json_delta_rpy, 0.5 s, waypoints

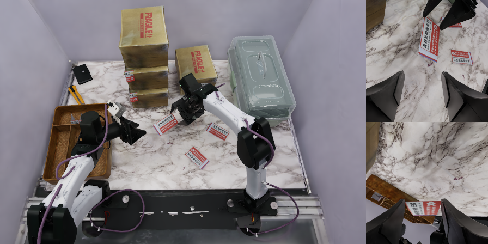R 336 18 118, 20 33 -92, -71 -61 -37, 52. L 254 169 163, 59 -76 -27, -67 -64 37, 54. Camera -133 -19 982, 46 1 -89, 4 -100 1

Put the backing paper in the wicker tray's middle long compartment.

{"right": {"position": {"x": -0.3, "y": 7.3, "z": 39.2}, "rotation": {"roll": 5.9, "pitch": -5.3, "yaw": 1.7}, "grip": 0.56}, "left": {"position": {"x": -3.6, "y": -12.4, "z": 6.0}, "rotation": {"roll": -2.2, "pitch": -0.7, "yaw": -0.7}, "grip": 0.66}}
